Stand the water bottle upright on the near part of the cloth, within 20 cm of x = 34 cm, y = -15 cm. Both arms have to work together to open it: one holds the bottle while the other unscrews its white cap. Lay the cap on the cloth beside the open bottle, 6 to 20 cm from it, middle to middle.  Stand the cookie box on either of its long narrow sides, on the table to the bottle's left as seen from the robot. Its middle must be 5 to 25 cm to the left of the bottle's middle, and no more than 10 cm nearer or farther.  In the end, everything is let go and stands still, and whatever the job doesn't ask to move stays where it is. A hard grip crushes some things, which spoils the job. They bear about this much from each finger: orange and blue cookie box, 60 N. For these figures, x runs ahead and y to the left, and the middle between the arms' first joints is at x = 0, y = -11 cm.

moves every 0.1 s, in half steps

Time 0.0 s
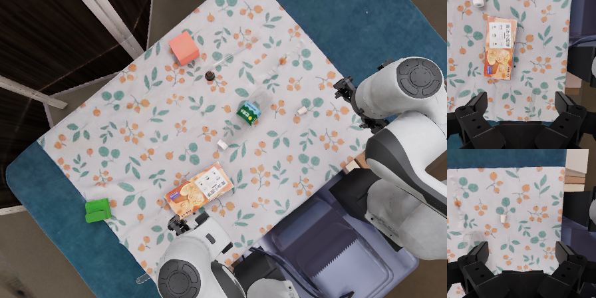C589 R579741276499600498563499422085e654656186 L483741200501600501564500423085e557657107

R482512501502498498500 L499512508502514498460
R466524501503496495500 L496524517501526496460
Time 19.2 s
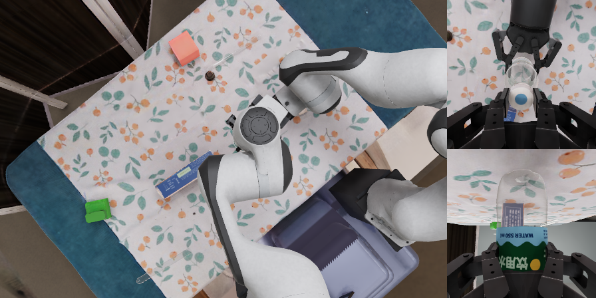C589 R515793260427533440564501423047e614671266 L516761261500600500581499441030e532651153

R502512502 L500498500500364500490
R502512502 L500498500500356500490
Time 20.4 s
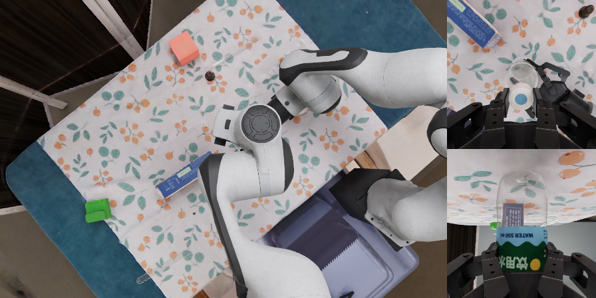C589 R515793260427533440564501423047e614671266 L517759262500600500524500597030e532650153

R502510500 L498474498500482500490
R502510500 L498464498500488500490
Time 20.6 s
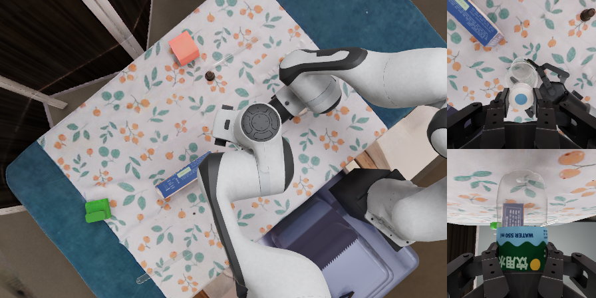C589 R515793260427533440564501423047e614671266 L517758262500600500521500598030e532650152

R502510500 L499458496502492500490
R502510500 L499468496502494500490
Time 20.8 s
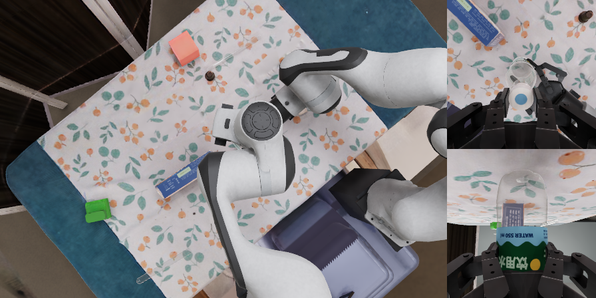C589 R515793260427533440564501423047e614671266 L517755263500600500520500598030e533650151

R502510500 L499480494502494500490
R502510500 L499492494
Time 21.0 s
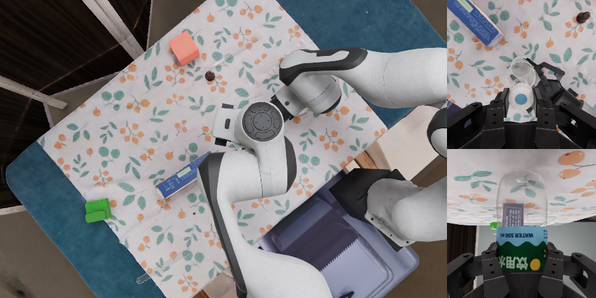C589 R515793260427533440564501423047e614671266 L517753263500600500520500598030e533650150

R502510500 L497500494
R502510500 L497502494
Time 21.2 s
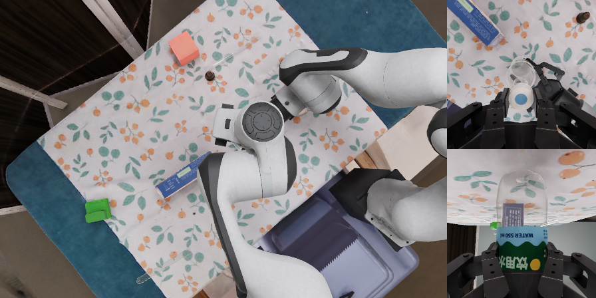C589 R515793260427533440564501423047e614671266 L517753263500600500520500598030e533650150

R502510500 L497502494
R502510500 L499502496
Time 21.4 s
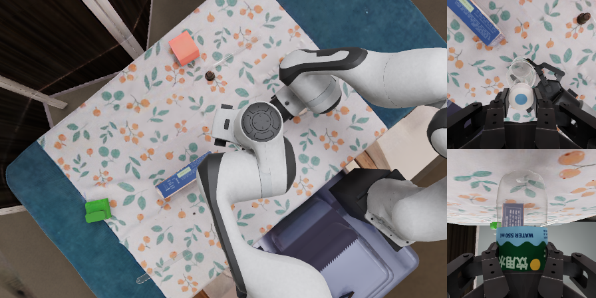C589 R515793260427533440564501423047e614671266 L517753263500600500519500598030e533650150

R502510500 L499502496
R502510500 L501502496
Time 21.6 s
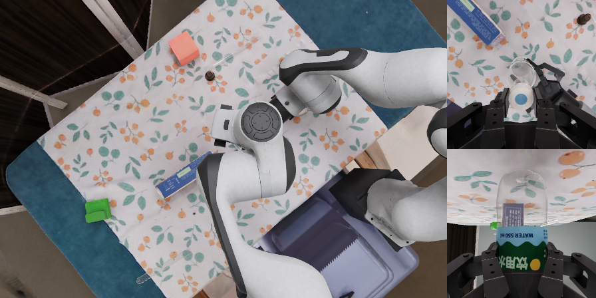C589 R515793260427533440564501423047e614671266 L517753263500600500518500598030e533650150

R502510500 L501502496
R502510500 L501502496
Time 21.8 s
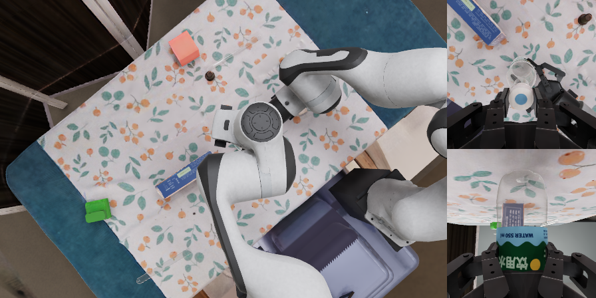C589 R515793260427533440564501423047e614671266 L517753262501600500517500598030e533650150

R502510500
R502510500
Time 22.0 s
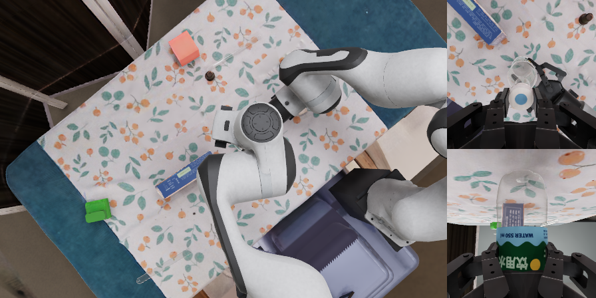C589 R515793260427533440564501423047e614671266 L517753262500600500517500598030e533650150

R502510500
R502510500
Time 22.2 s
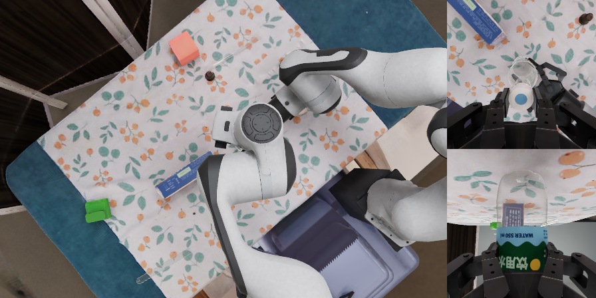C589 R515793260427533440564501423047e614671266 L517753262500600500517500598030e533650150

R502510500
R502510500
R502510500
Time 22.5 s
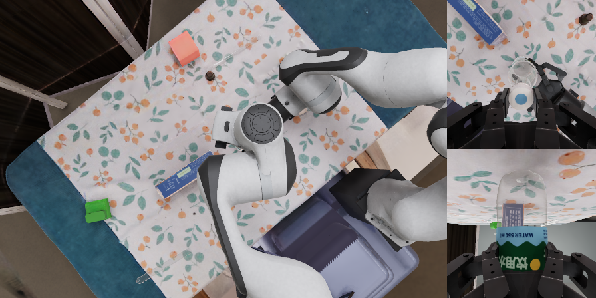C589 R515793260427533440564501423047e614671266 L517753262500600500517500598030e533650150

R502506500500500498538 L507500479
R502502500500500498538 L516500455
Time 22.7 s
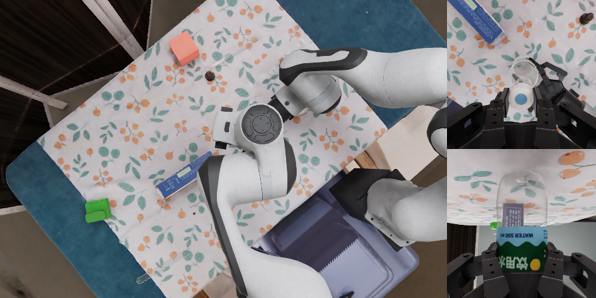C589 R515793260427533440564501423051e614671266 L517753261501600500517500599030e534650149

R502502500500500498538 L524500428
R502500500500500498530 L530498411
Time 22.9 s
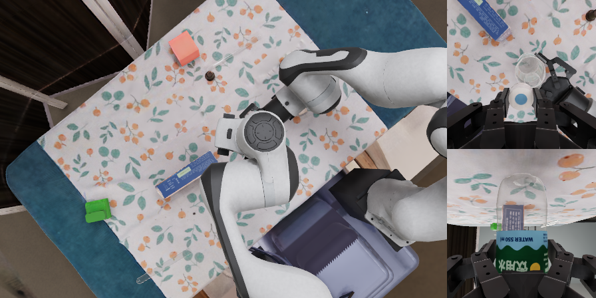C589 R515794260427534440564501423069e614671266 L519754256501600499517501599030e535649145

R500498500500500498521 L533496402
R500496500500500500512 L524494424
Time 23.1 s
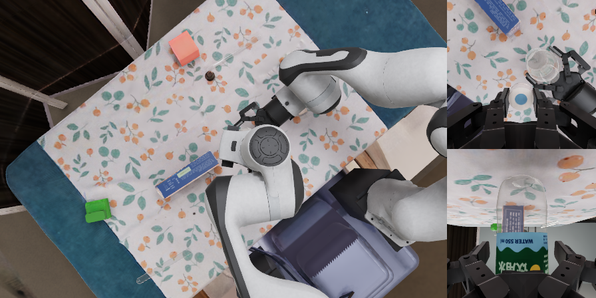C589 R515794260427534440564501423084e614671266 L521754249501600499517501599030e537649139

R500494500 L524504426
R500494498 L526516424
